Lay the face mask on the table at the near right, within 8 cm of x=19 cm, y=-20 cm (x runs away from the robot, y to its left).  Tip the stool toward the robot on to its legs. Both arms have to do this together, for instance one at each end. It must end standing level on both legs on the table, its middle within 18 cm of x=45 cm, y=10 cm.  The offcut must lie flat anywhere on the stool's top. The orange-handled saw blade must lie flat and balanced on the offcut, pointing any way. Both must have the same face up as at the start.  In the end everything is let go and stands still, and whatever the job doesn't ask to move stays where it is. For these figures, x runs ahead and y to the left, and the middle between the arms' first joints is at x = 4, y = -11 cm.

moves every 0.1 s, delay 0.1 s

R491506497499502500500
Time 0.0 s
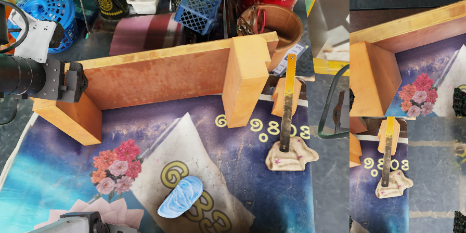C566 R570610294508589544599499484094 L435609320508588547598502480094

R481511495499504501500
R471517491498507501500
R467514488500510501500
R468512487501513500500
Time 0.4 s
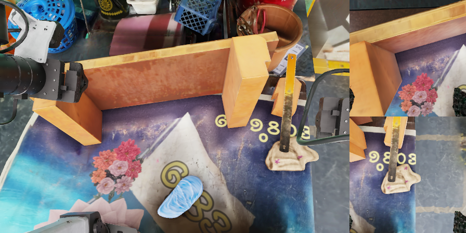C566 R562615293506592539599500484094 L435609320508588547598502480094

R471513487501515501500
R472515488501516501500
R473516488501517501500
R473516488501517501500
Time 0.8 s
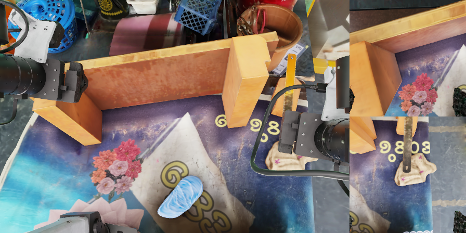C566 R550621289508593536598500479094 L435609320508588547598502480094

R473515488501518501500
R474516488501518500500
R474516488502518500500
R474517488501518500500
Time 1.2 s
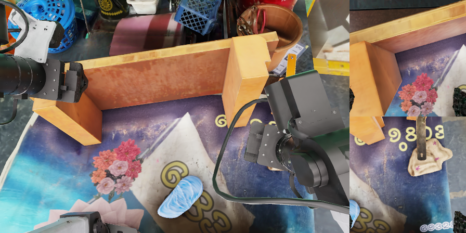C566 R538627286510594533596500471094 L435609320508588547598502480094

R474518489501518501500
R474520491500518500500
R474522491499518500500
R474522491499518500500
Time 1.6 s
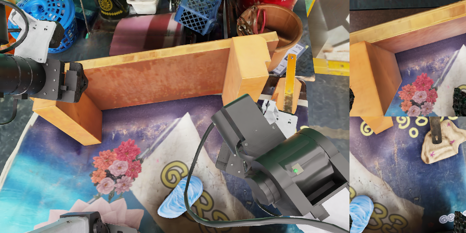C566 R526633282512595531592501461094 L435609320508588547598502480094

R473522490499517500500
R473522489499516499500
R473523489499516499500
R474524490499516499500
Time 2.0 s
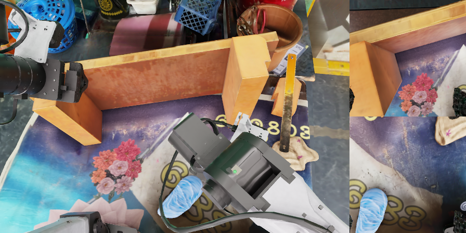C566 R514640279513596527588502452094 L435609320508588547598502480094

R475524490499515499500
R475525490499515499500
R474526489498514499500
R474527488498514499500
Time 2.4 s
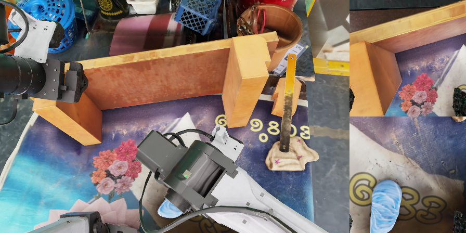C566 R504648277515596524582501443094 L435609320508588547598502480094

R474527488497513500500
R483518490498511500500
R485517491498510501500
R487515492498509500500
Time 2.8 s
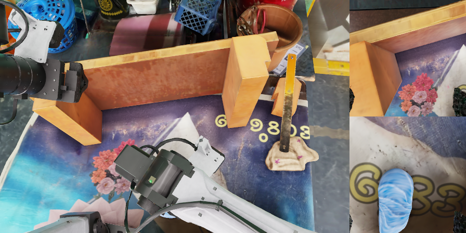C566 R495656275516596521576501436094 L435609320508588547598502480094

R486517491498508500500
R490514492497506499500
R493511493498505499500
R496510493498505499500
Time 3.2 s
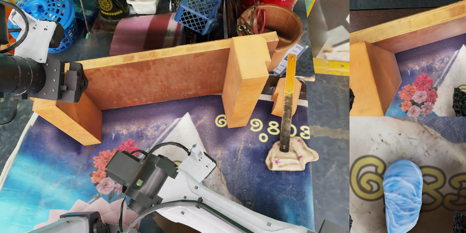C566 R491661275516597519573502431094 L435609320508588547598502480094

R497510493498504498500
R498510492497504498500
R500510492497503497500
R500510492497503497500
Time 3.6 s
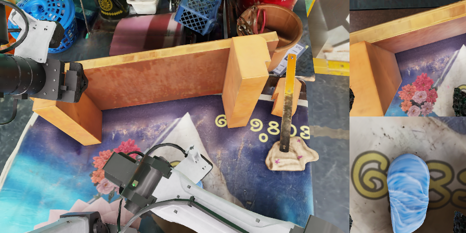C566 R488663275514597518570503429094 L435609320508588547598502480094

R500510492497503496500
R502509492497503496500
R504507492497502496500
R505503493498502497500
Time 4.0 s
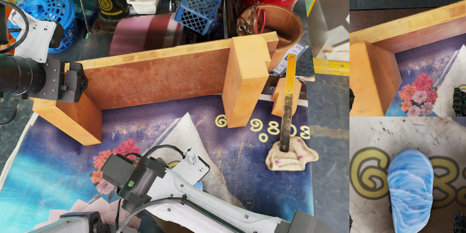C566 R487666274515597517569503428094 L435609320508588547598502480094

R506502493498501496500
R506502492498501496500
R507502492498501496500
R507502493497501496500
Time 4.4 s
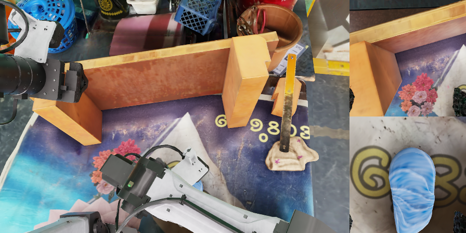C566 R486666274514597518569503427094 L435609320508588547598502480094

R508502495497501496500
R508502495498501496500
R506501497498500497500
R504500498
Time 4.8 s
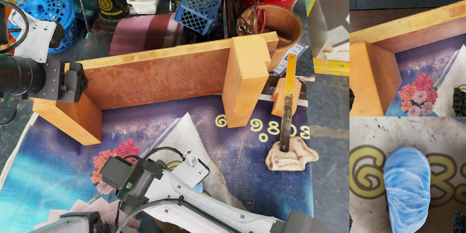C566 R487666273516597516568501427094 L435609320508588547598502480094

R503500499
hold
hold
hold
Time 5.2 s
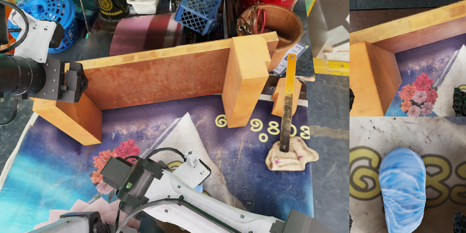C566 R488666272518597515568499427094 L435609320508588547598502480094

hold
R498508498500499500495
R496517495500497500495
R498530497500497500494
R497538501501497502494
R495536506502498504494
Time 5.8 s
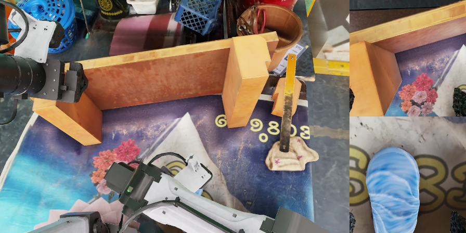C566 R490672270521597513569495428087 L435609320508588547598502480094

R492531510503499506500
R490525512504499506500
R494524510503499504500
R494516509502499504495
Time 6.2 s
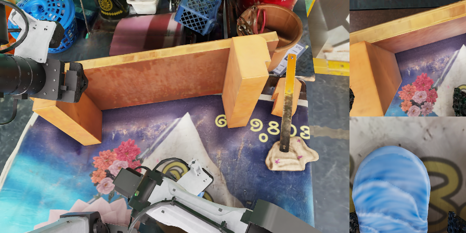C566 R491681270521597514569495428083 L435609320508588547598502480094

R493508510503499505495
R494506508502499504494
R495505507502499503494
R495505507502499503494
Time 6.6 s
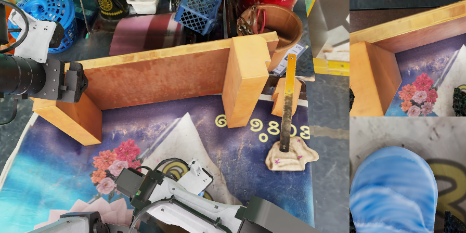C566 R490683271520597514570496428076 L435609320508588547598502480094

R496505506502499503494
R497505505501499502494
R498504504501500502494
R498501502501500502494
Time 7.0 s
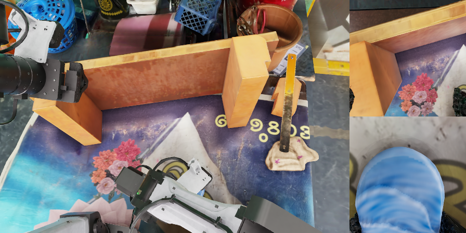C566 R489683272518597515570498429067 L435609320508588547598502480094

R498497501501500501494
R497488499501500501494
R496479497500500501494
R495472496500500501495
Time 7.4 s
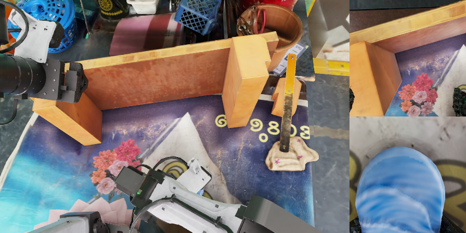C566 R489683272518597515570498429062 L435609320508588547598502480094

R493465496500500501495
R492468497501500502507
R493473497
R496478497
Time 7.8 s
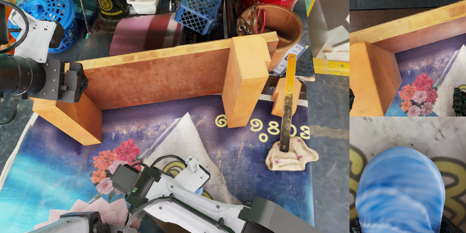C566 R489680272519597514570496429061 L435609320508588547598502480094

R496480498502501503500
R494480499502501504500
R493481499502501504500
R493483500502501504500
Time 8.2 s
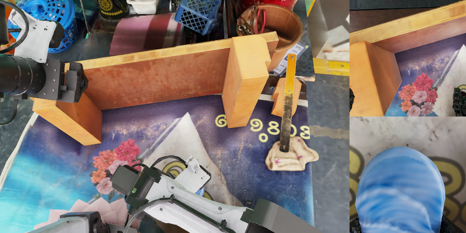C566 R489678271520597514571496429061 L435609320508588547598502480094

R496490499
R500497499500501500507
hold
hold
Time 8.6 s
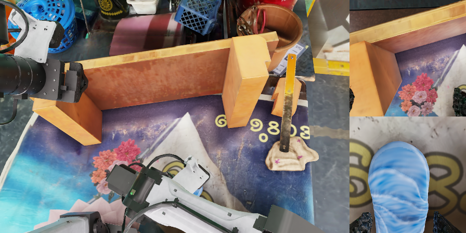C566 R488674271517597515570499429057 L435609320508588547598502480094

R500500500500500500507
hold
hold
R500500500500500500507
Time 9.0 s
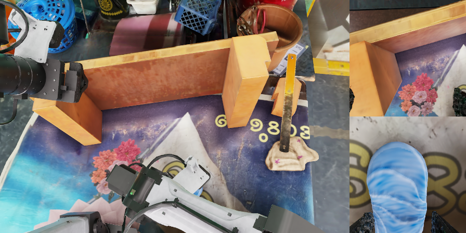C566 R488674271518597515570499428055 L435609320508588547598502480094

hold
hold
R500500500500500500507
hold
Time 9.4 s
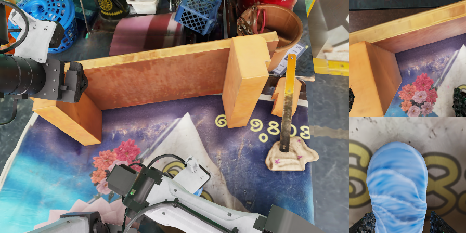C566 R488674271518597515570499428052 L435609320508588547598502480094

hold
R500500500500500500507
hold
hold
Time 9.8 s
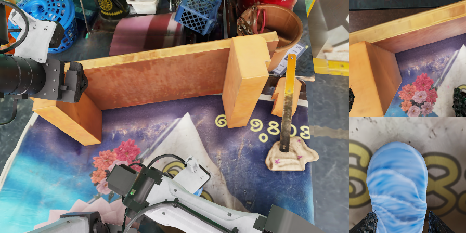C566 R488674271518597515570499428048 L435609320508588547598502480094

R500500500500500500507
hold
hold
R500500500500500500507
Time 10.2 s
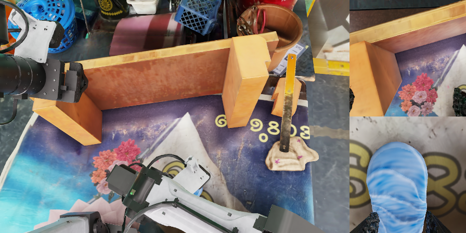C566 R488674271518597515570499428045 L435609320508588547598502480094

hold
hold
R500500500500500500507
hold
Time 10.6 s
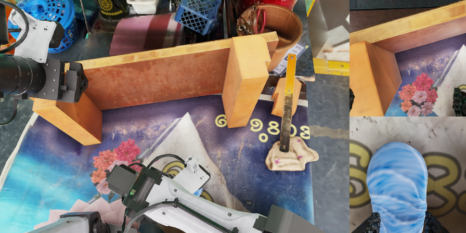C566 R488674271518597515570499428043 L435609320508588547598502480094

hold
R500500500500500500507
hold
hold
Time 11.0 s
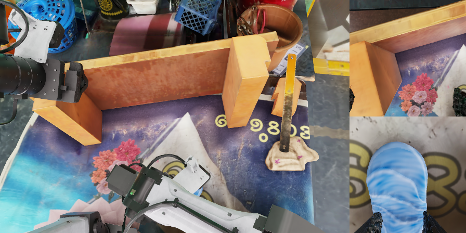C566 R488674271518597515570499428039 L435609320508588547598502480094

R500500500500500500507
hold
hold
R500500500500500500507
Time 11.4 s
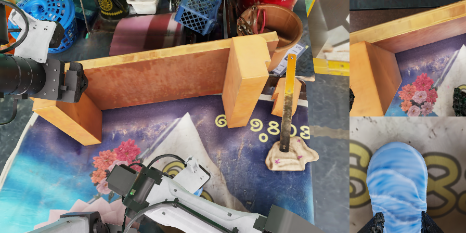C566 R488674271518597515570499428036 L435609320508588547598502480094

hold
hold
R500500500500500500507
hold
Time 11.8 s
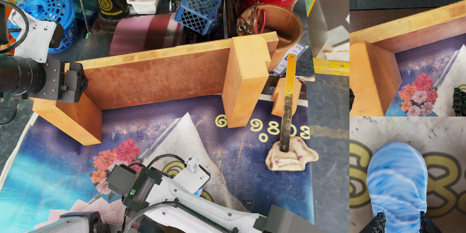C566 R488674271518597515570499428034 L435609320508588547598502480094

hold
R500500500500500500507
hold
hold
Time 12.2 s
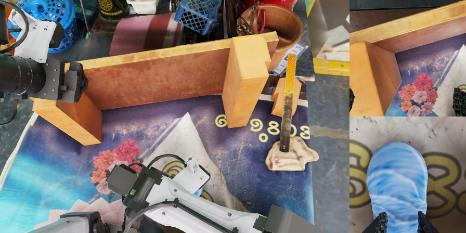C566 R488674271518597515570499428030 L435609320508588547598502480094

R500500500500500500507
hold
hold
R500500500500500500507
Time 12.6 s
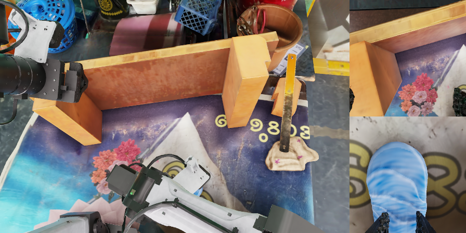C566 R488674271518597515570499428027 L435609320508588547598502480094

hold
hold
R500500500500500500507
hold
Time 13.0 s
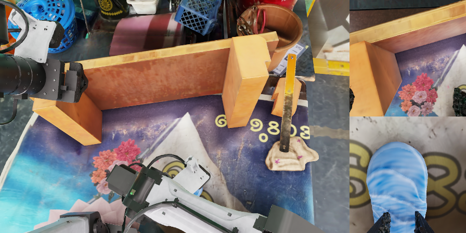C566 R488674271518597515570499428025 L435609320508588547598502480094

hold
R500500500500500500507
hold
hold
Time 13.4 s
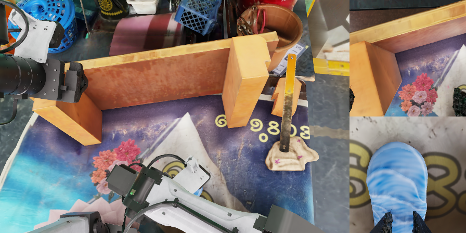C566 R488674271518597515570499428021 L435609320508588547598502480094

R500500500500500500507
hold
hold
R500500500500500500507
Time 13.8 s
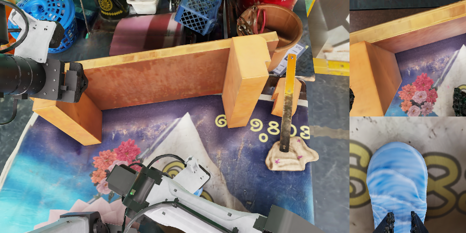C566 R488674271518597515570499428018 L435609320508588547598502480094

hold
hold
R500500500500500500507
hold
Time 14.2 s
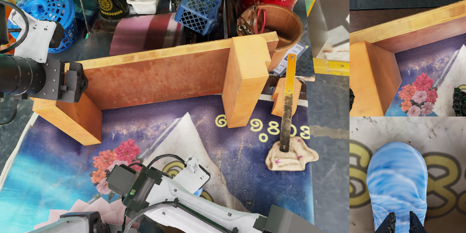C566 R488674271518597515570499428015 L435609320508588547598502480094

hold
R500500500500500500507
hold
hold
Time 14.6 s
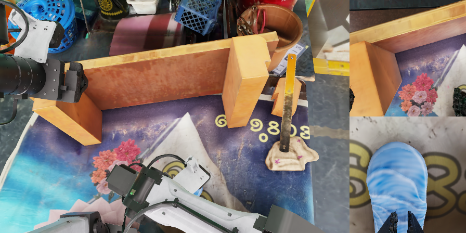C566 R488674271518597515570499428012 L435609320508588547598502480094

R500500500500500500507
hold
hold
R500500500500500500507
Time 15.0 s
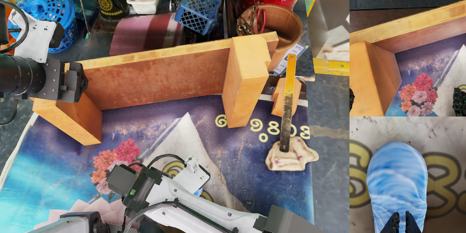C566 R488674271518597515570499428009 L435609320508588547598502480094

hold
hold
R500500500500500500507
hold
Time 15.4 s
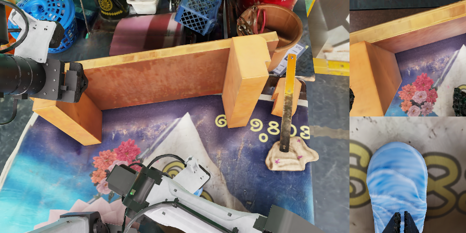C566 R488674271518597515570499428006 L435609320508588547598502480094

hold
R500500500500500500507
hold
hold
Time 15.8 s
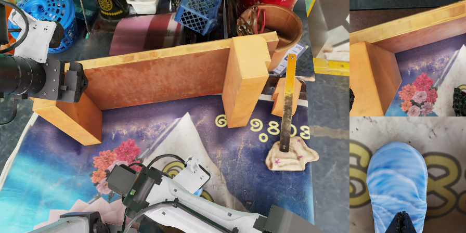C566 R488674271518597515570499428003 L435609320508588547598502480094

R500500500500500500507
hold
hold
R500500500500500500507
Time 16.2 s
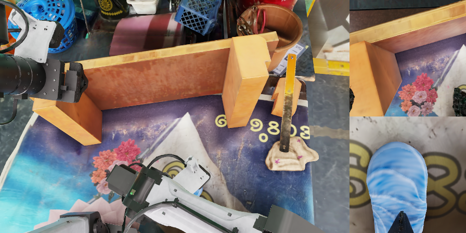C566 R488674271518597515570499428000 L435609320508588547598502480094

hold
R500500500500500500540
R500500500500500500540
R500500500500500500540
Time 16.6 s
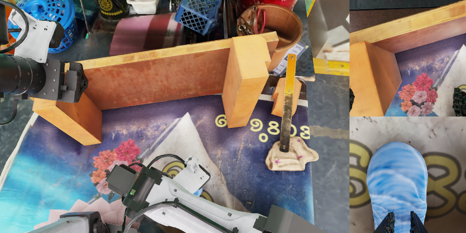C566 R488674271518597515570499428028 L435609320508588547598502480094

R500500500500500500540
R500500500500500500534
R500500500500500500514
hold
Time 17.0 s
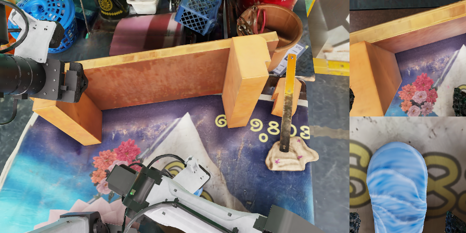C566 R488674271518597515570499428080 L435609320508588547598502480094

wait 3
R500508502
R500514504
R500515505
R501520505
R503523504
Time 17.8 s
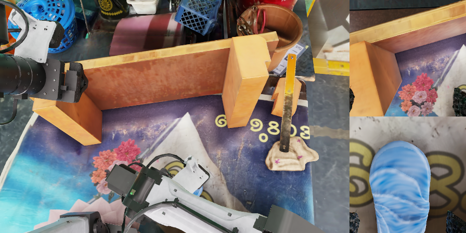C566 R487674272516597516570500428081 L435609320508588547598502480094

R505525503
R506524503
R506524504
R507524504
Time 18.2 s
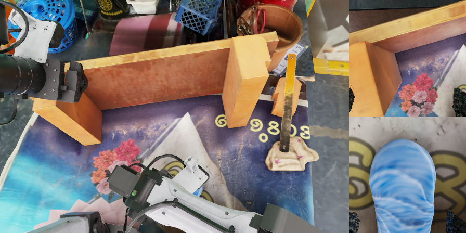C566 R487677272515597517570501428081 L435609320508588547598502480094

R507525504
R507524503
R507521503
R507518502499499498500
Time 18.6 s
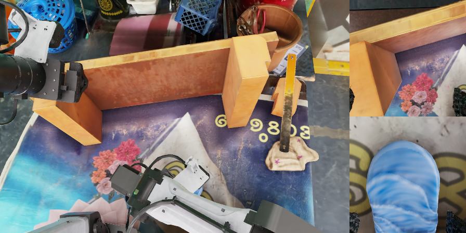C566 R487679273515597517569501428081 L435609320508588547598502480094

R507517502499498497495
R507516502499498497495
R507515502499498497493
R507515502499499497493
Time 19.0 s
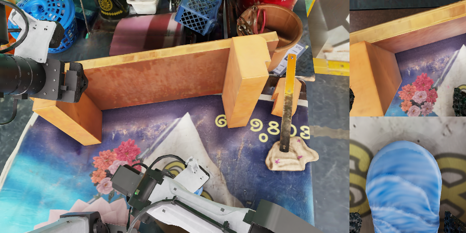C566 R487680273515597517569502428076 L435609320508588547598502480094

R506513501499499497493
R503508501499499498493
R501503501500499500493
R500501501500500500493
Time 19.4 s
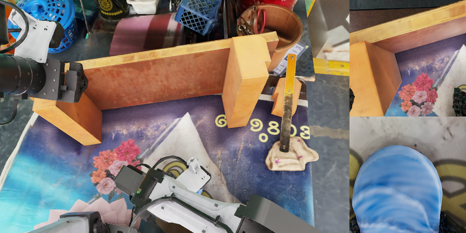C566 R488683273517597516570499429066 L435609320508588547598502480094

R501501500500500500493
R502500500500500499493
R502500499500500499493
R502500499500500499495
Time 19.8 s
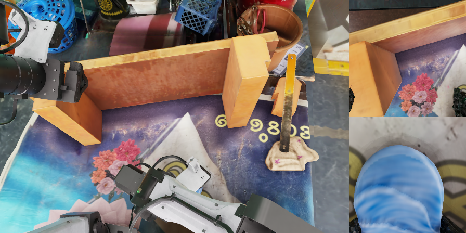C566 R488683273516597516570500429062 L435609320508588547598502480094

R502500499500500499506
R502500499
R502500499
R502500499
R502500499
R502500499
R502500499
R502498499
R502496499
R502491499
R502487500
R505481500
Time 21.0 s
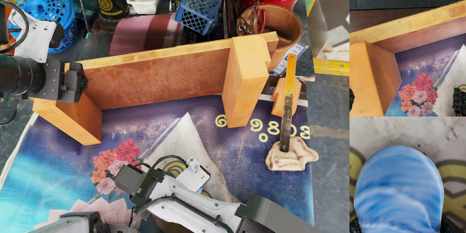C566 R488683273517597516570500429062 L435609320508588547598502480094

R506475500
R507471502
R505467504502500503500
R501471506502500504500
